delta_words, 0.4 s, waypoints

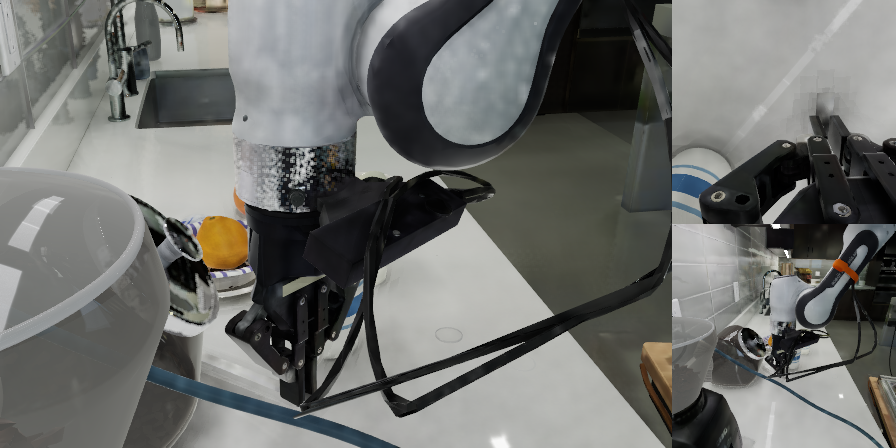R -31 372 504, -1 100 -1, -64 -2 -77, 11. Camera 413, 0 41 91, 100 0 0

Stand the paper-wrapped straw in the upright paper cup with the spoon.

R left 1 up 142 away 55 tipnear 15 cw 18 tipright 6 close 11
